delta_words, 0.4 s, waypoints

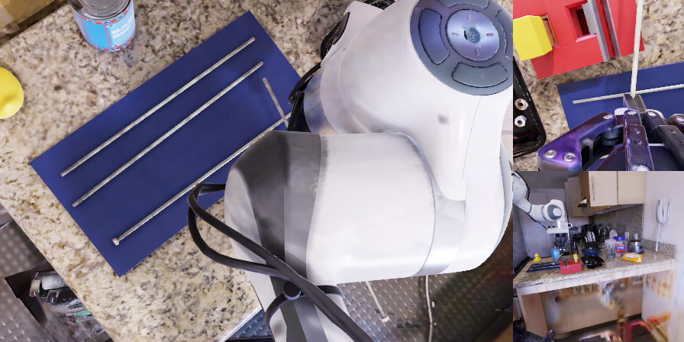R 164 589 102, 0 100 -1, -89 -1 -46, 3. Camera 708, 19 98 11, 98 -19 0

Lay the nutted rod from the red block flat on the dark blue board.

R left 24 down 10 away 27 cw 34 close 3
